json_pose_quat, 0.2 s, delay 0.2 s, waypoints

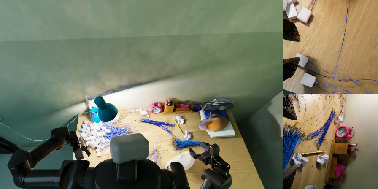R 271 -437 221, 74 34 -58, 40 -92 -2, 92. L 211 346 57, -25 -14 -96, -47 88 0, 33. Camera -106 -42 1388, 56 -1 -83, 1 -100 3
{"right": {"position": [0.271, -0.437, 0.221], "rotation": [0.105, -0.871, -0.177, -0.446], "gripper": 0.092}, "left": {"position": [0.211, 0.346, 0.057], "rotation": [0.141, 0.241, -0.960, 0.038], "gripper": 0.033}}

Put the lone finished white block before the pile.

{"left": {"position": [0.216, 0.329, 0.061], "rotation": [0.120, 0.336, -0.933, 0.047], "gripper": 0.034}}
